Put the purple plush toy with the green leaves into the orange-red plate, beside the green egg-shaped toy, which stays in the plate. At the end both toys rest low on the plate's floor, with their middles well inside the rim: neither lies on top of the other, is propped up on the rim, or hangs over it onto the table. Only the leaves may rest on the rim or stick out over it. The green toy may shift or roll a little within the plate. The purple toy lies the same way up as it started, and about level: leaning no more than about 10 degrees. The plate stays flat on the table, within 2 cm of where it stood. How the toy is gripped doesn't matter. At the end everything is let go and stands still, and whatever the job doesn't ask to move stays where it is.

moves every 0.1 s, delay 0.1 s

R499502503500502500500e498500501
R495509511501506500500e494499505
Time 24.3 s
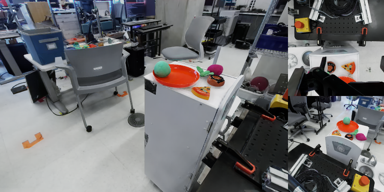C535 R578485331519597488430505429088e653416258

R490520523503514501500e488497511
R485533538505523502500e481496519
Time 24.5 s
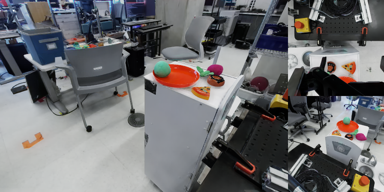C535 R578485332518598488429505430088e652415259

R483547550506531502500e474495527
R484560559507537502500e470496534
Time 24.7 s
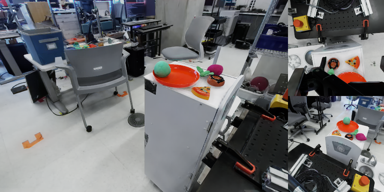C535 R575489337516598489421506439088e650415261

R487569565507542502500e467498540
R491575569507546503500e466500544
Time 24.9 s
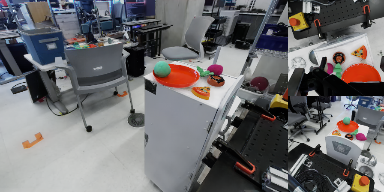C535 R572500349512599491409507459088e644414268

R497578569507549503500e467503547
R502579566507550503500e470506548
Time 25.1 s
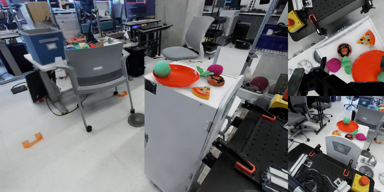C535 R572509357509599492403507476088e640414273

R507577561507549504500e473508548
R510573554507547504500e477510545
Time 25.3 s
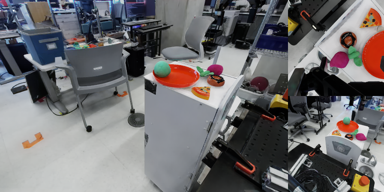C535 R573524370505600494400506507088e635415282

R513565546506543503500e481511540
R513555537505537503500e485511534
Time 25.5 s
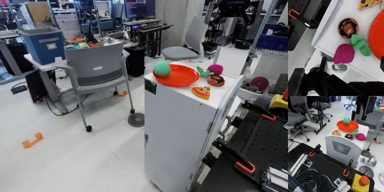C535 R574532376503600496403504524088e632416287

R512543528504530503500e490509527
R508529518503521503500e495506518
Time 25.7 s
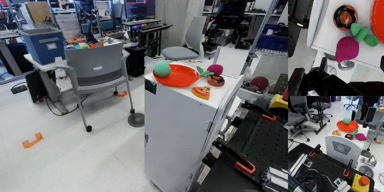C535 R576541382502600498409502541088e629418292

R504515508502513502500e498503508
R500505501501507502500
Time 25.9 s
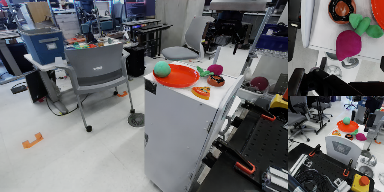C535 R578546385501600499413501550088e628419296

R498499498501504502500
R498498497501503502500
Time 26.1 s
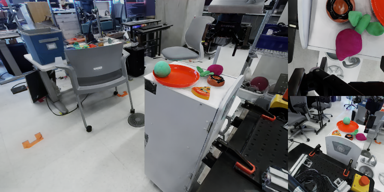C535 R579547386501600500415501552088e628420297

R498498497501503501500
R498498497
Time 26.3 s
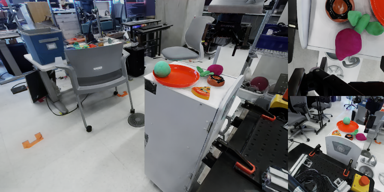C535 R578547386501600500415501553088e628420297

R498498496
R499499496
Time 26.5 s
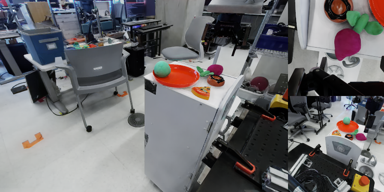C535 R578547386501600500416500554088e628420297

R500499496
R501498497
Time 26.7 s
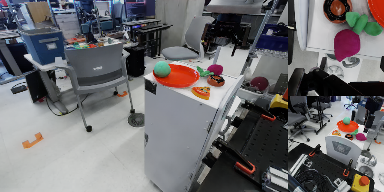C535 R578547385501600501416500554088e628420296

R501498498
hold
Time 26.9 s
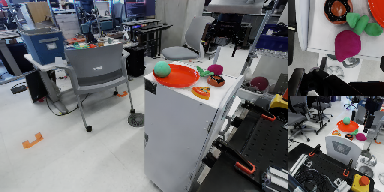C535 R578546385500600501416500554088e628419296

hold
hold
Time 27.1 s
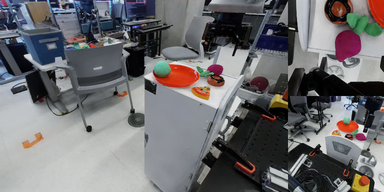C535 R578546385500600501416500555088e628419295

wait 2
R498507498
R496513496
R494519495
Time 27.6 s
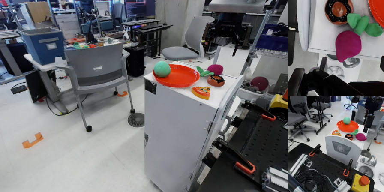C535 R578546384500600501416500554088e628419295

R494523495
R495529498
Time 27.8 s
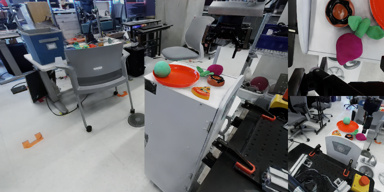C535 R578548383500600501416499554088e628419296

R496534500
R497534502
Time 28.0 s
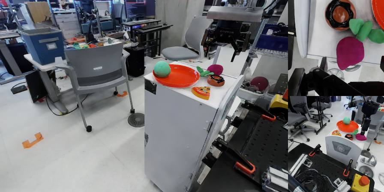C535 R577552382500600501416499554088e627420297

R497532503
R497526503
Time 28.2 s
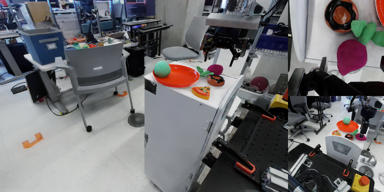C535 R577556382500600501416499554088e626421299

R497521504
R497516504
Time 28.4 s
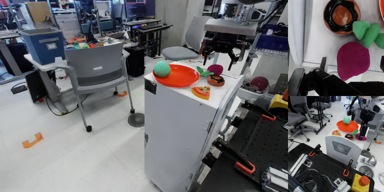C535 R577560382500600501416499554088e625422301

R497512504
R498509503500500500460
